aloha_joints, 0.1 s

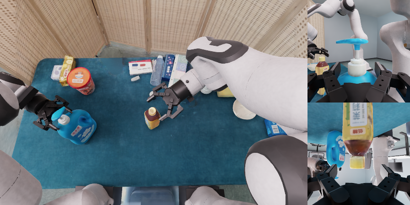R joints 3 11 2 -132 55 93 -13, 365 -13 212, -50 78 -38, -84 -54 0, 85. L joints 25 37 15 -110 -32 47 125, 311 340 232, -46 -87 16, -88 47 1, 68. Camera 147 -11 849, 37 0 -93, 2 -100 1
[0.436, 0.646, 0.260, -1.921, -0.565, 0.817, 2.183, 0.80, 0.052, 0.201, 0.032, -2.300, 0.957, 1.617, -0.220, 1.00]

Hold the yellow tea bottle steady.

[0.460, 0.702, 0.250, -1.779, -0.559, 0.769, 2.190, 0.80, 0.054, 0.271, 0.036, -2.287, 0.962, 1.653, -0.265, 1.00]
